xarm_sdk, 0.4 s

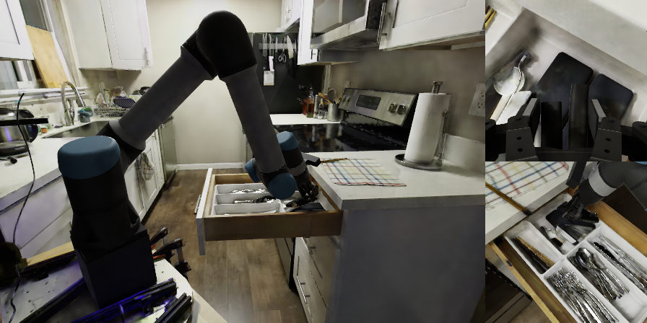R 652 -198 -76, 50 -10 -86, -20 -98 0, 41. Camera -123 -589 373, 68 65 -34, 69 -72 -1
arm.set_servo_cartesian([651.6, -197.8, -76.1, -179.8, -30.5, -11.9])
arm.set_gripper_position(413)

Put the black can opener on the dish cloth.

arm.set_servo_cartesian([643.8, -189.7, -59.0, -180.0, -30.8, -11.9])
arm.set_gripper_position(12)
